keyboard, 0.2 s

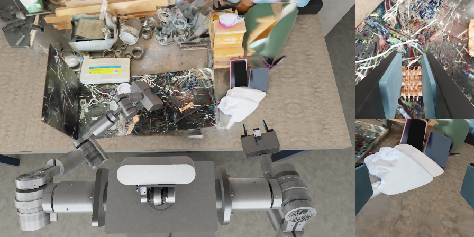R 360 1071 325, -2 37 93, 95 -29 14, 82. L -97 1115 509, 50 76 42, 63 1 -78, 17. Camera 1207, 0 95 32, 100 0 0

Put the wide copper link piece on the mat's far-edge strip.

L> f4 w11 q2 x6
